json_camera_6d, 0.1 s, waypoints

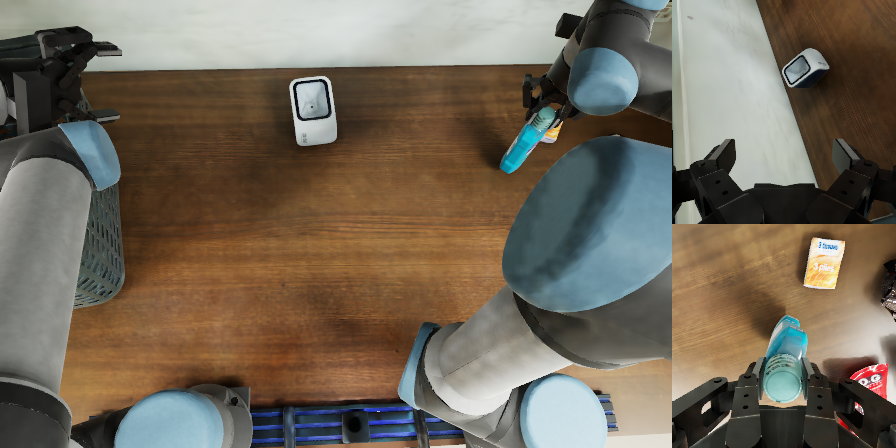R 374 -192 856, -2 37 93, 96 27 -9, 30. L -314 -199 672, 55 -31 78, -27 82 51, 85. Camera 894, 2 -37 -93
{"right": {"position": [0.374, -0.192, 0.856], "rotation": [0.285, -0.888, 0.361, 0.958, 0.272, -0.088], "gripper": 0.030}, "left": {"position": [-0.314, -0.199, 0.672], "rotation": [0.793, 0.488, -0.364, -0.270, 0.817, 0.509], "gripper": 0.085}}

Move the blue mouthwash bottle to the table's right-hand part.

{"right": {"position": [0.468, -0.174, 0.855], "rotation": [0.447, -0.826, 0.343, 0.894, 0.421, -0.152], "gripper": 0.000}, "left": {"position": [-0.314, -0.198, 0.672], "rotation": [0.793, 0.489, -0.362, -0.271, 0.817, 0.509], "gripper": 0.085}}
